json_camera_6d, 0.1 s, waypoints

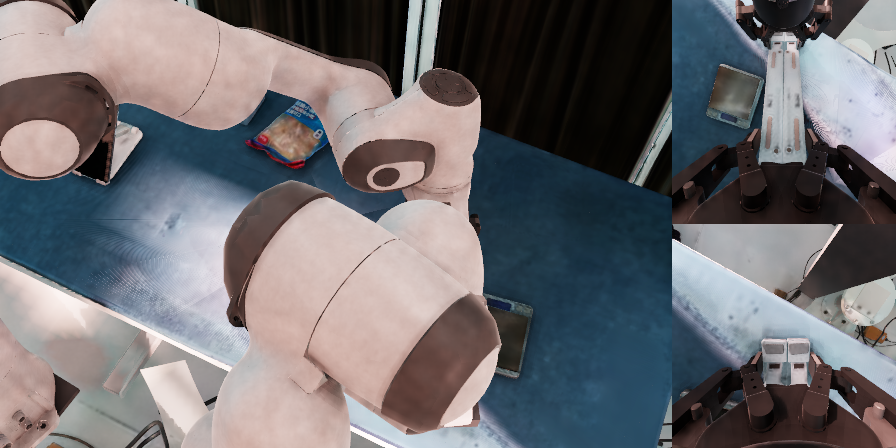R 134 267 1231, -1 54 84, -100 2 -2, 56. L 130 54 1220, 0 65 76, -100 2 -2, 56. Camera 1193, 0 -54 -84
{"right": {"position": [0.134, 0.267, 1.231], "rotation": [0.030, 0.839, -0.543, -1.000, 0.021, -0.023], "gripper": 0.056}, "left": {"position": [0.130, 0.054, 1.220], "rotation": [0.029, 0.759, -0.650, -1.000, 0.022, -0.020], "gripper": 0.056}}

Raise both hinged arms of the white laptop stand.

{"right": {"position": [0.131, 0.269, 1.231], "rotation": [0.026, 0.838, -0.545, -1.000, 0.017, -0.021], "gripper": 0.016}, "left": {"position": [0.128, 0.054, 1.221], "rotation": [0.030, 0.759, -0.650, -1.000, 0.022, -0.020], "gripper": 0.017}}
